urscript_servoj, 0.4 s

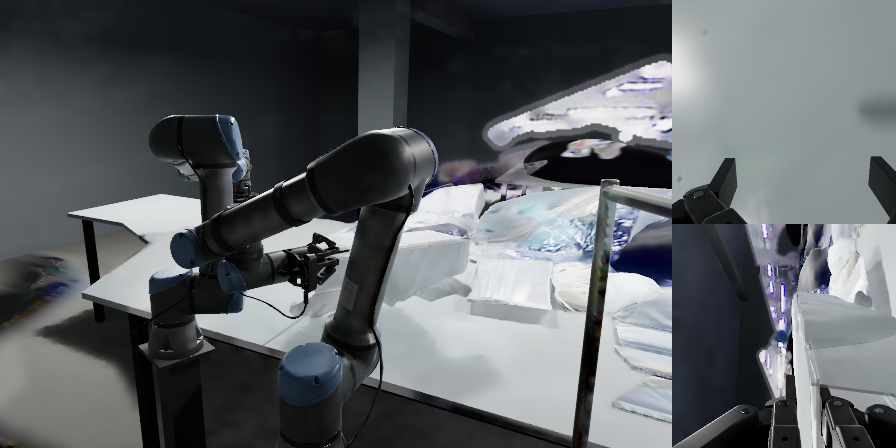R joints 20 -76 -130 -154 27 -91, 305 -62 304, 99 -13 0, 0 -1 -100, 14. L joints -38 -91 -108 -71 90 135, 397 606 191, 0 0 -100, -99 -10 0, 88. Camera -476 -927 674, 64 73 -24, 75 -66 0
servoj([0.3462, -1.3279, -2.2643, -2.6936, 0.4774, -1.5892]) # right
rq_move(214) # right
servoj([-0.6578, -1.5858, -1.8919, -1.2340, 1.5678, 2.3621]) # left
rq_move(0) # left

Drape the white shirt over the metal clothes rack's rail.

servoj([0.0492, -1.3480, -1.9304, -3.0732, 0.5077, -1.5290]) # right
rq_move(255) # right
